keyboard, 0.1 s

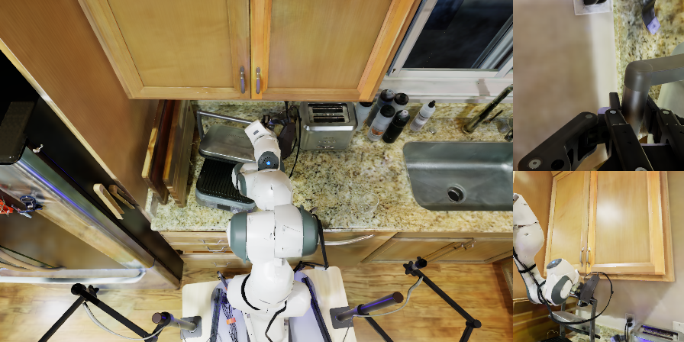R 32 1097 798, -3 55 84, -12 83 -55, 21. Camera 1438, 0 88 47, 100 0 0

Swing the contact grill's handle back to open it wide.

> d4 f4 w15 i1 q1 x21
